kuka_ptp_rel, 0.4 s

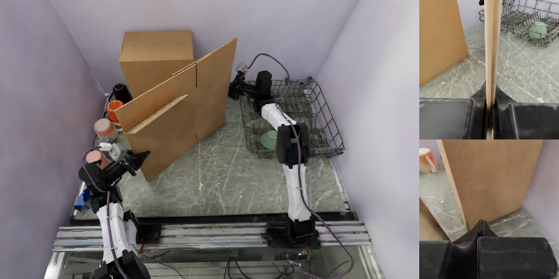R joints 13 140 116 24 -57 1, 589 -26 207, 34 94 0, 94 -34 -1, 0. L joints 30 35 16 28 72 -6, 237 250 235, 73 -68 6, -68 -73 -4, 3. Camera -178 9 956, 55 2 -83, 3 -100 0

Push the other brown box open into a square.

R: PTP_REL {A1 1.57, A2 3.49, A3 6.53, A4 -2.22, A5 0.80, A6 0.19}
L: PTP_REL {A1 -0.06, A2 -0.02, A3 0.02, A4 -0.05, A5 0.00, A6 0.01}
L: GRIP(0.0)
